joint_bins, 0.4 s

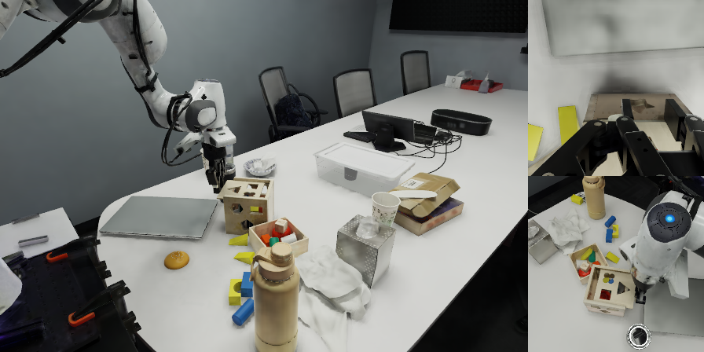R joints 16 45 0 -104 -3 150 67, 616 183 136, 2 0 -100, 76 65 1, 36. Camera 126 -650 646, 57 69 -44, 77 -64 -1

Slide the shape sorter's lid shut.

125 130 128 132 128 126 125 106
